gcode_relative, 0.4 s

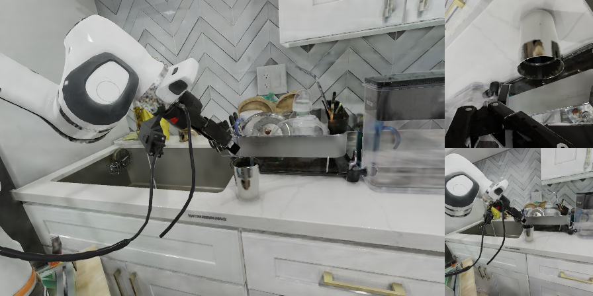R 468 -84 151, 65 -12 -75, 18 98 0, 88. Camera 181 -490 323, 52 78 -33, 80 -59 -12

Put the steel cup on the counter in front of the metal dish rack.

G91 G1 X0.2 Y0.4 Z0.5 A0.0 B0.0 C0.0 S88.3
